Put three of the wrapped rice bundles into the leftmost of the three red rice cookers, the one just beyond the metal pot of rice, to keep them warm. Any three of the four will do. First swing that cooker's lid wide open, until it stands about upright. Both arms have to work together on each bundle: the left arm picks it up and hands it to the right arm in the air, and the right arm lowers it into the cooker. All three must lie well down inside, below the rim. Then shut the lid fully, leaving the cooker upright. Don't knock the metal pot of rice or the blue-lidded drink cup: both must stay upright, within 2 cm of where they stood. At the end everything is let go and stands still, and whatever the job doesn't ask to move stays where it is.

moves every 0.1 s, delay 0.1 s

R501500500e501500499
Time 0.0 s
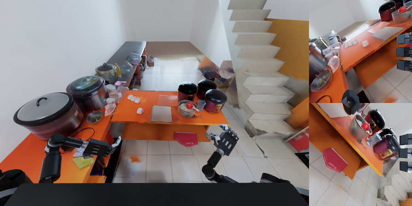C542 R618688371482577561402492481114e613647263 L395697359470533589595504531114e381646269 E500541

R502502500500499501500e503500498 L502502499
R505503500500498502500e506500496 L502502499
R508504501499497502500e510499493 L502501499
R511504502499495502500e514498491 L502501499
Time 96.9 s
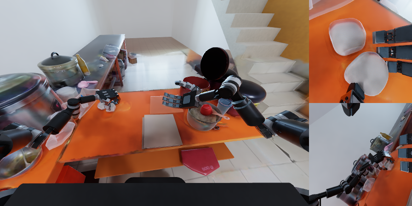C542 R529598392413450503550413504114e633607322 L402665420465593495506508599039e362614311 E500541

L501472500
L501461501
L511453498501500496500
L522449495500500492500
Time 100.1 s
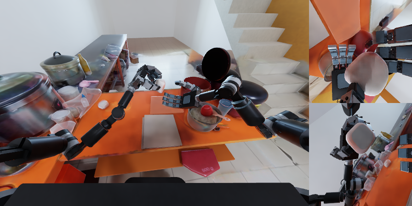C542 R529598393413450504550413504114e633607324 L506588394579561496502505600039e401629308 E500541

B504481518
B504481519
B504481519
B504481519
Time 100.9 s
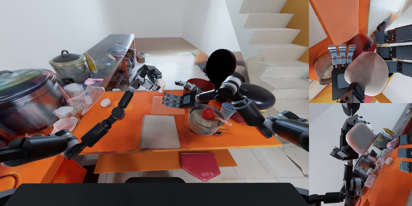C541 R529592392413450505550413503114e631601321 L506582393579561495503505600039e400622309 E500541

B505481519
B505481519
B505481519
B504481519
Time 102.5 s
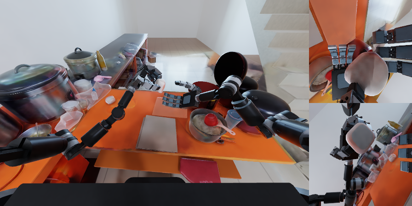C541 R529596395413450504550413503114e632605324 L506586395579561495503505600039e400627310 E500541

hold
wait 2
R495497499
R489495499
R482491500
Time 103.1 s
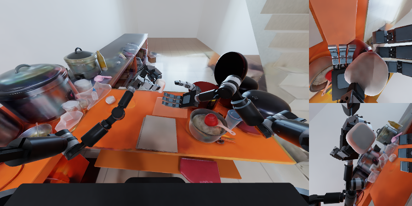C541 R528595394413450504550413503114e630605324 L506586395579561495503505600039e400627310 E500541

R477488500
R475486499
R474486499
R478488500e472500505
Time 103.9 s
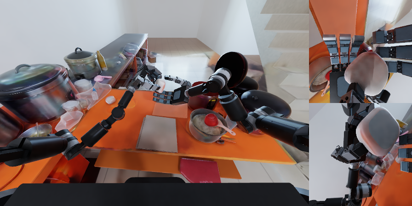C541 R512586394414450504550414503114e612603329 L506586395579561495503505600039e400627310 E500541

R496504504501500500478
R497505504500500500481
R497507504500500500477
R498504503500500500472e495505498
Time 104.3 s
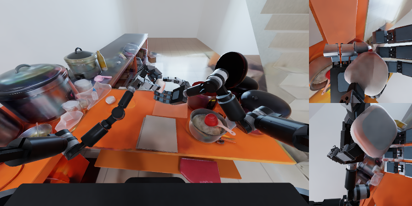C541 R511588396413450504550413502070e610603329 L507586395579561494503505600039e400627310 E500541

R499500501500500500469e495503499
hold
hold
hold
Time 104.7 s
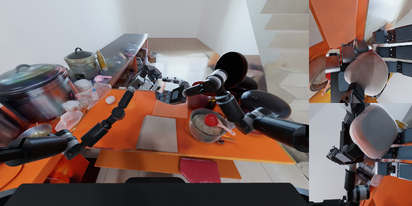C541 R510588397414450504550414502041e609604329 L507586395579561494503505600039e400627310 E500541

hold
hold
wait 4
L499500499500500500540
L498501497500500500540
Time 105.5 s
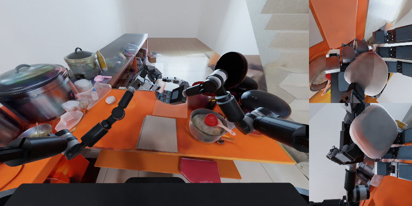C541 R510588397414450504550414502041e609604329 L506586395579561494503505600053e400627310 E500541

L498503495500500500540
L498504494500500500536e491500501
L492499497500500500515e488499502
L487494499
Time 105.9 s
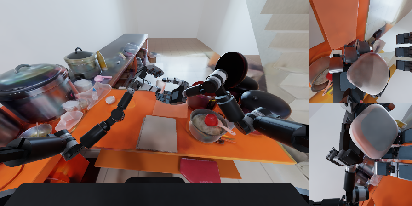C541 R510589397413451504549413502041e609605329 L505587393579561495503505600113e398627310 E500541

R506504500 L473488498
R513507500500500499500 L461485496
R522506504501499494500 L450486491
R530505509502498491500 L443489486
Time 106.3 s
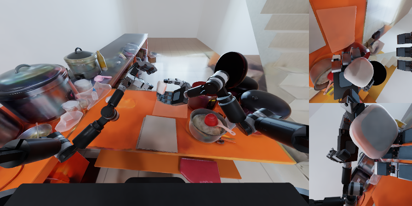C541 R514591396412452503548412503041e613604328 L491581392579562496502504600114e389628308 E500541

R538498518504497484500 L447494485e444495490
R543492523505496477500 L452498485e450495486
R543485527505497475500 L467500489
R540483527506497474500 L480502493
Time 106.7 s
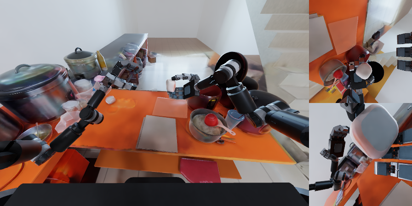C541 R530589404402479495521402499041e620593332 L470579387579561495502504600114e368627304 E500541

R541481529507496473500 L491500496
R541480530507495472500 L498501499
R542482531506496472500
R543486531506496473500
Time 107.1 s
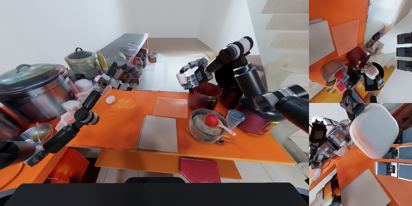C541 R548583416403523487479403489041e621575337 L466579386579561495502505600114e363626303 E500541

R543497529506497476500
R542506527506497479500
R546519528505496480500
R549528529505496481500
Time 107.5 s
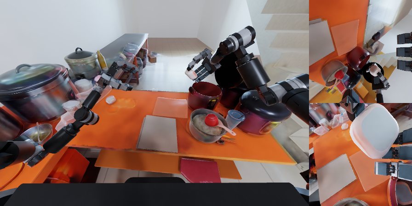C541 R566583429419557485447418479041e621566337 L466579386579561495502505600114e363626303 E500541

R552531530505497481500
R552532529504497481500
R543533524504498484500
R533534519503498487500
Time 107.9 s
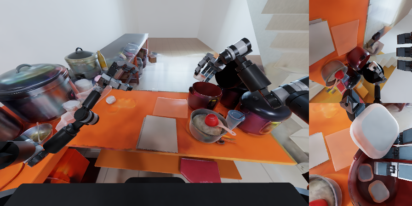C541 R588596441439578486427438471041e627570336 L466579386579561495502505600114e363626303 E500541

R523540512501499491500
R513545507501499495500
R507545503
R502543500
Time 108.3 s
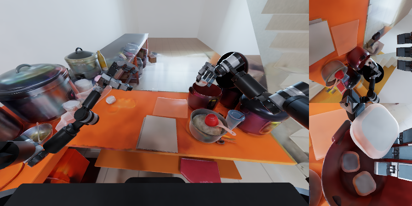C541 R596614446449585487421447468041e629577335 L466579386579561495502505600114e363626303 E500541

R501538499
R501533499
R501532500
R500533500
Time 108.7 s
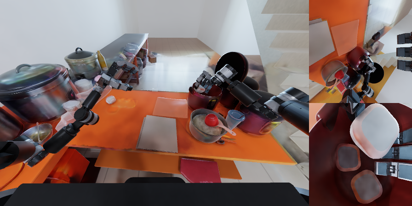C541 R597629446449585487421448468041e629584333 L466579386579561495502505600114e363626303 E500541

R500528499
R500523499
R500516500
R500510500
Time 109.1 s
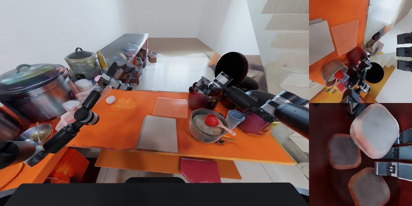C541 R598640446449585487421448468040e628588332 L466579386579561495502505600114e363626303 E500541

R500505500
hold
hold
hold
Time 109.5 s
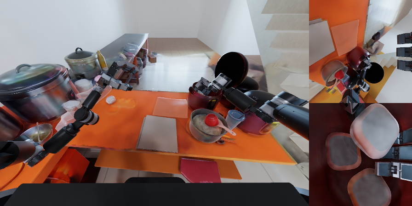C541 R597642446449585487421448467040e627589332 L466579386579561495502505600114e363626303 E500541

R501501500
R501502500
R500503500
R500503499
R500503499
R500503500
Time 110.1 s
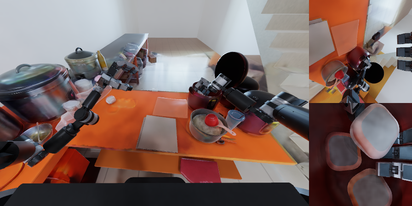C541 R597642446449585487421448467040e627589332 L466579386579561495502505600114e363626303 E500541

R500503500
R501503500
R500503500
R500504499
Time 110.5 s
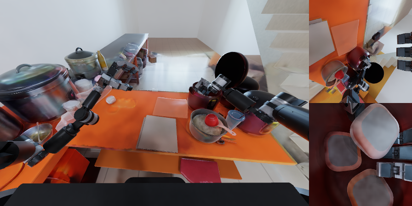C541 R597643447449585487421448467040e627589332 L466579386579561495502505600114e363626303 E500541

R501504499
R500500500
R500500500
R501502500
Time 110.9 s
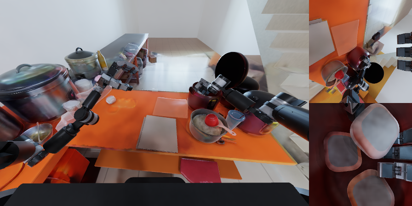C541 R597644447449585487421448467040e627590332 L466579386579561495502505600114e363626303 E500541

hold
hold
hold
R501498499500500500528
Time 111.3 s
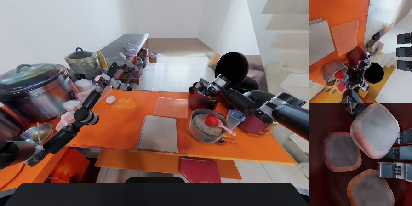C541 R597644447449585488421448467040e627590332 L466579386579561495502505600114e363626303 E500541

R501496499500500500528
R499493498500500500524
R499492497500500500514
R500491498
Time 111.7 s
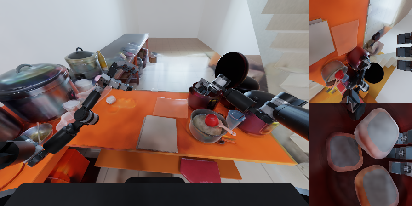C541 R597642446449585487421448467081e628589332 L466579386579561495502505600114e363626303 E500541

R500489500
R501480499
R500470499
R501456500
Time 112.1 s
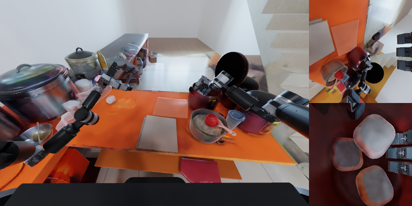C541 R596635445449585487421448467081e629586332 L466579386579561495502505600114e363626303 E500541

R501447500
R502439500
R502435499501500500500
R507436491503498499508
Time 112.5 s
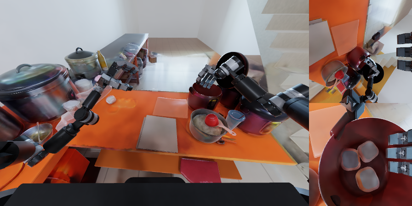C541 R598612445449585487421448467081e632577333 L466579386579561495502505600114e363626303 E500541

R512439483505496498508
R518444473507495497500
R523447466508494497500
R526449463508494497500
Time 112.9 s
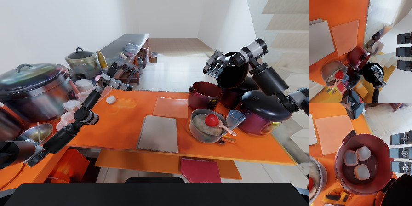C541 R602586436453588491422454457088e642569330 L466579386579561495502505600114e363626303 E500541

R526448462509494496500
R526448462509494496500
R526449462509494496500
R529453469508495496500
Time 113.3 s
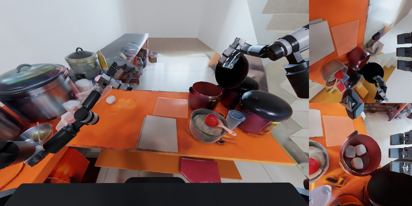C541 R613563419460591498424465444088e659565319 L466579386579561495503505600114e363626303 E500541

R533457475508496496500
R541469490508500494500
R548479504507504493500
R556489517506508492500
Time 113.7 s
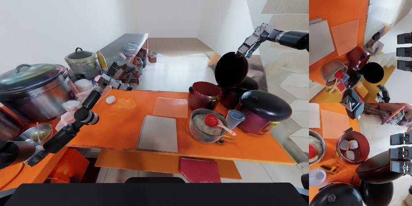C541 R628547412467594508424479439088e669563309 L466579386579561495503505600114e363626303 E500541

R561495525506510491500
R560498529505510492500
R558500531504509494500
R548507536503506502500e496498504
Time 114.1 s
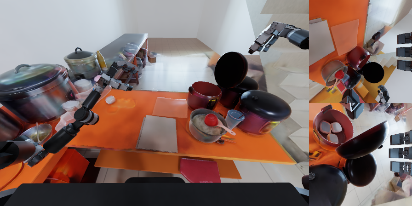C541 R654545423481596519414493449088e670565307 L466579386579561495503505600114e363626303 E500541

R539515541502504510500e491497511
R528521547499501518500
R519528552498498524500
R510528546499497523500
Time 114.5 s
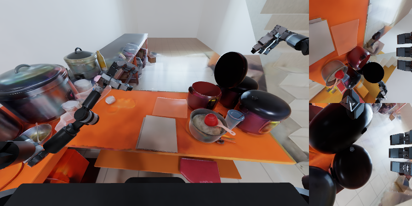C541 R671552442464591521415477454088e665563313 L466579386579561495503505600114e363626303 E500541

R504527538499497520500
R499521524499498513500
R495515513501499508500
R497510506501500503500
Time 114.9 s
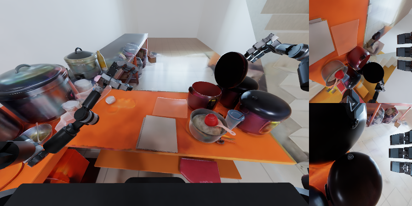C541 R674564455442580518424456452088e653558323 L466579386579561495502505600114e363626303 E500541

R498506502
R500504500
hold
hold
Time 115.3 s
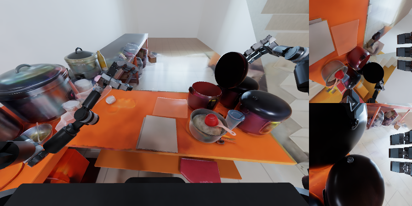C541 R672566456441578518425455451088e653559324 L466579386579561495502505600114e363626303 E500541

hold
R499503500
R499505500
R497507500498500499500
R494508500
R488502498498500497500
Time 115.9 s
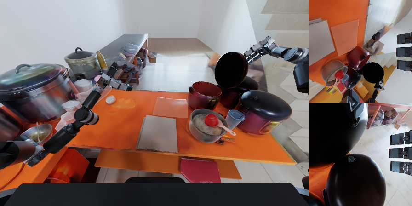C541 R672567456441578518425454452088e653560324 L466579386579561495503505600114e363626303 E500541

R481498496497501495500
R477497494497501495500
R475498494496501494500
R474499494496501494500
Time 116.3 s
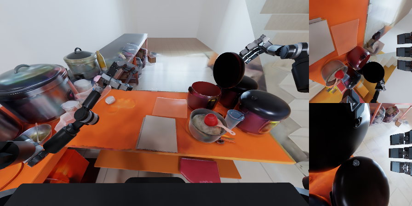C541 R662565455444582516423457454088e654561323 L466579386579561495503505600114e363626303 E500541

R474499494496501494500
R473501494496501495500
R473502495496501495500
R474504495497501494500
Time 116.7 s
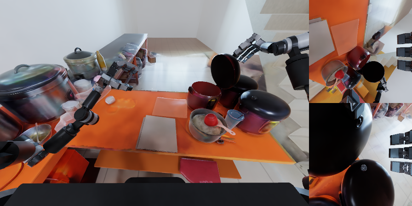C541 R651564452450586513419460457088e653561324 L466579386579561495503505600114e363626303 E500541

R475505495497500495500
R475507495496500495500
R474508495496501494500
R473510494496501494500
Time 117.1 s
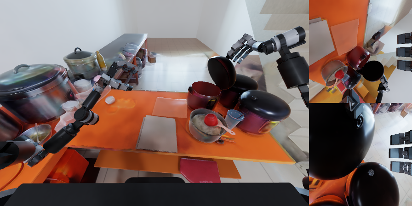C541 R639565450456589510416463459089e649561326 L466579386579561495503505600114e363626303 E500541

R472512494496500494500
R471515494496500493500
R470516494496501493500
R471518494495501491500
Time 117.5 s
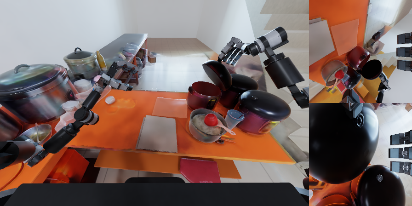C541 R626570448464593506413468462089e643562330 L466579386579561495502505600114e363626303 E500541

R473519494496500489500
R475519495497500489500
R478520495496501490500
R478522495497500489500
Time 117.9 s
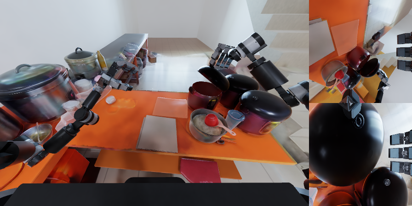C541 R614578445477597501409479464089e636564333 L466579386579561495502505600114e363626303 E500541

R478524495498500489500
R480525496499500488500
R481525496501500486500
R483525496502500484500
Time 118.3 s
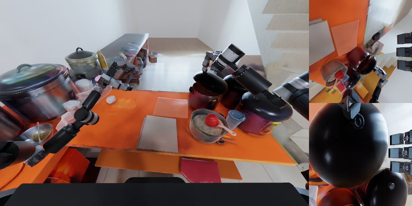C541 R605588444493600500407494464089e628568335 L466579386579561495502505600114e363626303 E500541

R485525496502500483500
R488522496502500486500
R491520497502501488500
R494517498501501490500
